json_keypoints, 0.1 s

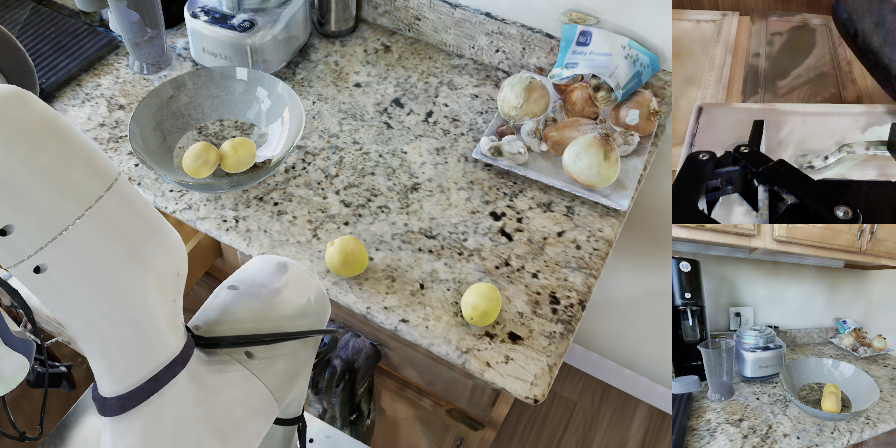R 32 451 -131, 53 2 -85, 1 100 3, 88. Camera -168 -206 846, 54 31 -78, 49 -87 0
{"arm": {"points": [-31.9, 448.6, -29.4, 31.6, 397.2, -132.6, 32.8, 505.1, -129.0]}}

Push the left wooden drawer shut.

{"arm": {"points": [14.1, 447.2, -43.2, 76.0, 393.4, -146.2, 79.2, 501.3, -144.0]}}
